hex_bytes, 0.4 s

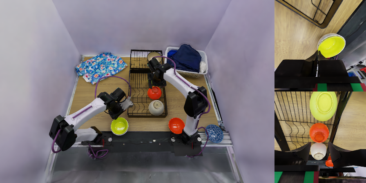R 142 820 509, 0 94 35, 99 -4 10, 67. L -134 862 289, 24 97 -1, 51 -14 -85, 3. Camera 949, 1 87 49, 100 -1 0

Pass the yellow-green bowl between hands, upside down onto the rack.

8608556E2B3B8B5B202718F484355E7EA8B376BFFF
